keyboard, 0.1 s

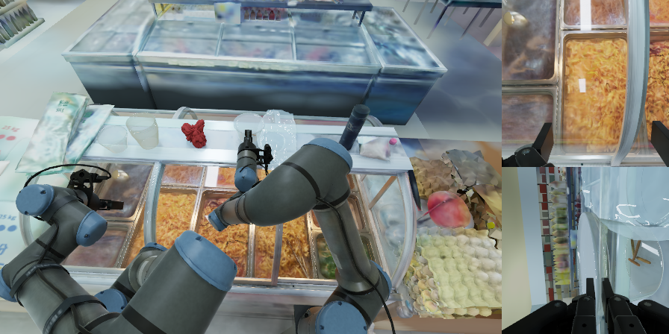R 5 733 763, 4 21 98, -1 98 -21, 9. L -492 772 426, 1 89 45, 100 1 -4, 88. Camera 1406, 2 78 62, 100 -2 0

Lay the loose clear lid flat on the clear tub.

R> x6
